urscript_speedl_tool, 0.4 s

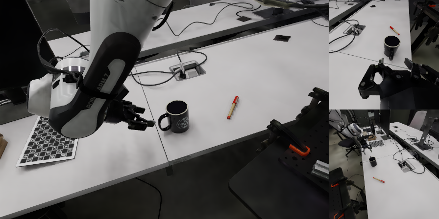R -117 461 480, 67 65 37, 49 -1 -87, 75. Camera 572, -9 67 74, 99 13 0

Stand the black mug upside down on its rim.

speedl(in_tool([-0.001, 0.001, 0.004, 0.01, -0.02, -0.01]), a=5)
rq_move(0)
